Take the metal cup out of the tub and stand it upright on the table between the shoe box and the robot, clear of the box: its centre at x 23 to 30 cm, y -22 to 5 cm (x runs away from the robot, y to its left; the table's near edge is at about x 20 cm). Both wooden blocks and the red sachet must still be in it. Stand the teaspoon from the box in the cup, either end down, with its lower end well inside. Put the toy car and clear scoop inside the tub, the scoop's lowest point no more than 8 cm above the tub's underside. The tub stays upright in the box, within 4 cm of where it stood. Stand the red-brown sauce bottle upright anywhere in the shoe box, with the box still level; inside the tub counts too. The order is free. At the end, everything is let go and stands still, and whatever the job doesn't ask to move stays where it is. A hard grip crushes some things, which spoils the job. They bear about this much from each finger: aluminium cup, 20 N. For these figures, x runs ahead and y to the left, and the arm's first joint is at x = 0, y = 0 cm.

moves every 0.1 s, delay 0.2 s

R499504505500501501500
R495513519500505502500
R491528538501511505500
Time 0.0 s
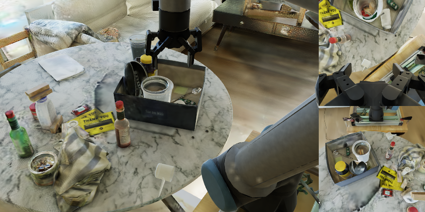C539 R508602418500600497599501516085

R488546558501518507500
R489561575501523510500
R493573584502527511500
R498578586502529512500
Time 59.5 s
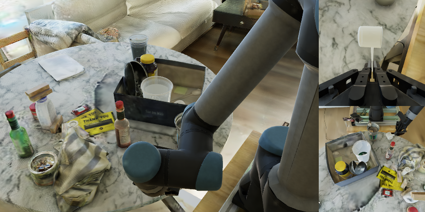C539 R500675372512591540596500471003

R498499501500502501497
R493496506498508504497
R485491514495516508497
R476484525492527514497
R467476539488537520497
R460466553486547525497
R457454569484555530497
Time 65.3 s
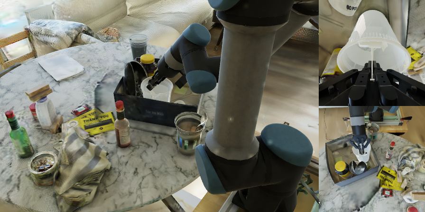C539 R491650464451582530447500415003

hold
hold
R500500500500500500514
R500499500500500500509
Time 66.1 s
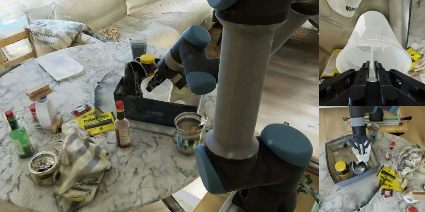C539 R491650464451582530447500415013

R500482500
R500477501
R500475501
R500474502
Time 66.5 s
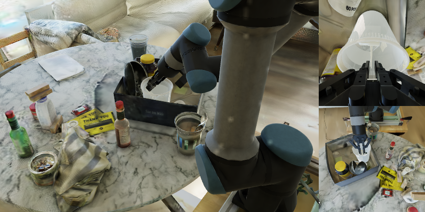C539 R491648464451582530447499415012

R500475502
R500474502501500500533
R500474502501500500533
R500479502501500500533
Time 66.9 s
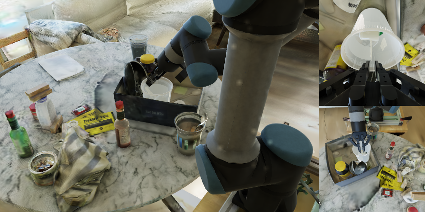C539 R491642464451582530447499415012

R500485502501500500533
R500490501501500500521
R499494501501500500508
R499496501
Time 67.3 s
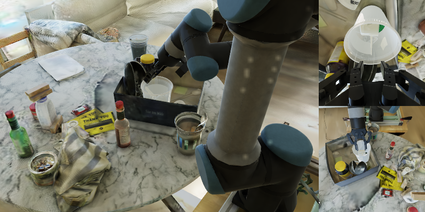C539 R491638464451582530447500415045

R499497502
R500497502
R500498501
hold
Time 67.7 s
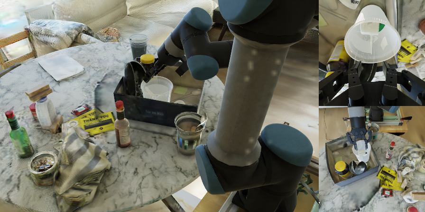C539 R491637464451582531447500415045

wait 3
R498501499499499499500
R493501495497498497500
R485500489495496495500
R476499480492493491500
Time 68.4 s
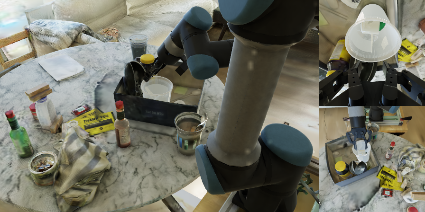C539 R490637464452582530448500415045

R468497471490490487500
R462494460489487483500
R459490450488485479500
R459485441488483477500
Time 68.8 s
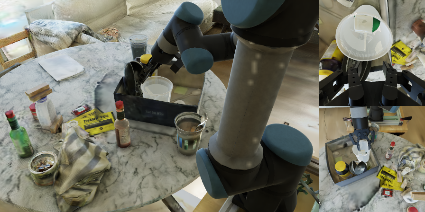C539 R484636459457587522453499412045

R461479434489482474500
R466475429490481473500
R472471428492480473500
R478469430494481475500
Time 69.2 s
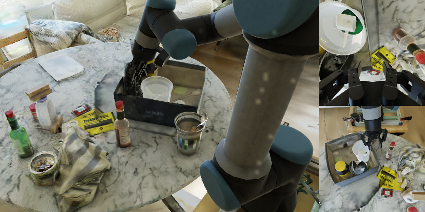C539 R475632445472596508465498406045

R485470436496482477500
R490473446497485481500
R494479459498489486500
R497487473499493491500
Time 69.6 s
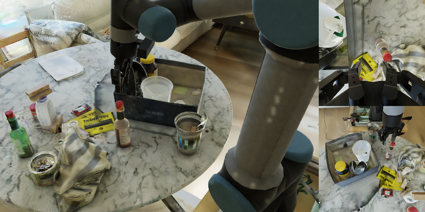C539 R469624427493600501481500402045

R498493485499496495500
R499497492500498497500
R500499496
hold
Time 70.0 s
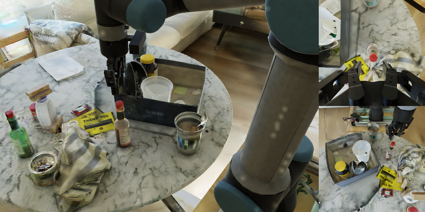C539 R469621422499600500486500401045

hold
hold
hold
hold
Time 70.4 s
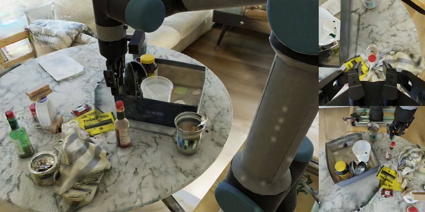C539 R469621422500600500486500401045

hold
R499513501
R498540502
R499566501
R501573500
R502559499
R502540498
R502522498
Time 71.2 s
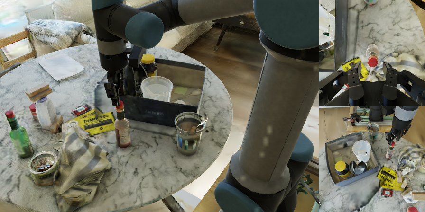C539 R468635423500600501486501401045

R502512499
R501506499
R501504499
R501502499
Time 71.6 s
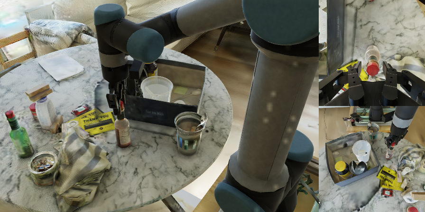C539 R469640422500600501486501401045

hold
hold
hold
R500499500500500500460
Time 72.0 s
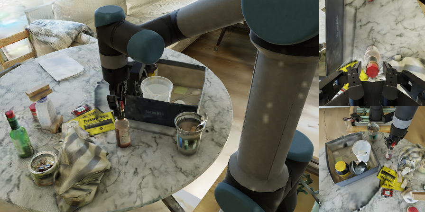C539 R469641422500600500486500401045

R500499500500500500460
R500499500500500500460
hold
R500499500500500500466
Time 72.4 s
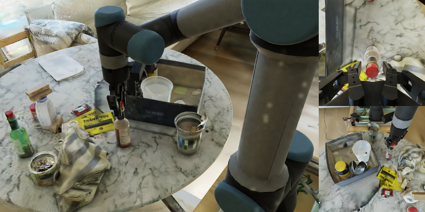C539 R469641422500600500486500401028

R500499501500500500478
R500499501500500500478
R500499501500500500478
R501490507
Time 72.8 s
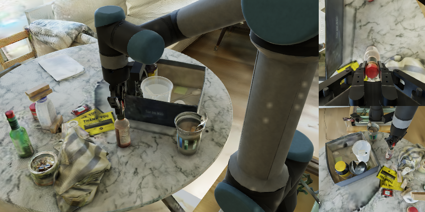C539 R469641422500600500486500401023

R505467522500504500490
R514434541500508500490
R526401555500512500490
R524413547500510501490
R534399546500511501490
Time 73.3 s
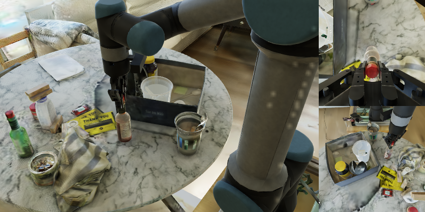C539 R471632428501600500482500402023

R539399539500511501490
R537411531501510500490
R528434521501507500490
R519458512501505500490
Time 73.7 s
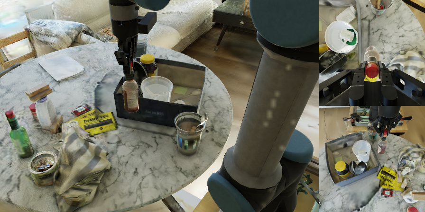C539 R479608439500600499473499404023

R510477506
R505488503
R503494502
R501497502
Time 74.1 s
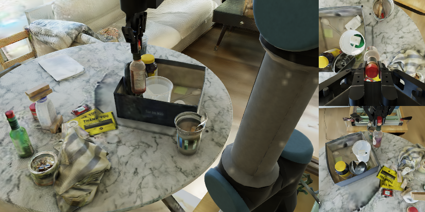C539 R483599442500600500469500405023

R501498502
hold
hold
hold
